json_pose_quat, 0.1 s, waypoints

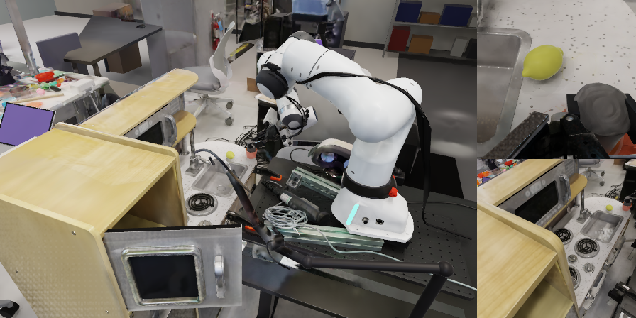R 517 -439 73, 82 13 -56, 15 -99 0, 38. Camera 47 764 857, 34 -76 -56, -91 -41 0
{"arm": {"position": [0.517, -0.439, 0.073], "rotation": [0.036, -0.880, -0.068, -0.468], "gripper": 0.038}}

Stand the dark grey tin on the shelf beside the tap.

{"arm": {"position": [0.516, -0.436, 0.096], "rotation": [0.040, -0.883, -0.070, -0.462], "gripper": 0.000}}
